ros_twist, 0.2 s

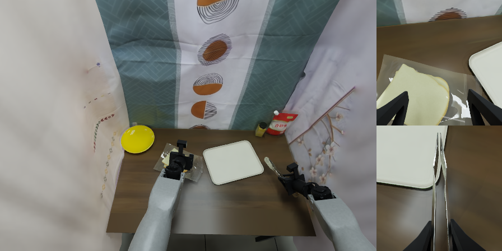R 496 -419 95, 64 28 -71, 40 -91 1, 20. L 593 73 158, 74 -19 -64, -21 -98 5, 66. Base. Camera 159 59 1003, 59 -1 -81, -1 -100 1

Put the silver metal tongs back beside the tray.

right_twist: {linear: {x: -0.019, y: -0.142, z: -0.026}, angular: {x: 0.06, y: -0.08, z: -0.35}}
right_gripper: {position: 0.014}
left_twist: {linear: {x: -0.017, y: -0.020, z: -0.007}, angular: {x: -0.04, y: 0.03, z: 0.01}}
left_gripper: {position: 0.067}
cmd_vel: {linear: {x: 0.000, y: 0.000}, angular: {z: 0.00}}
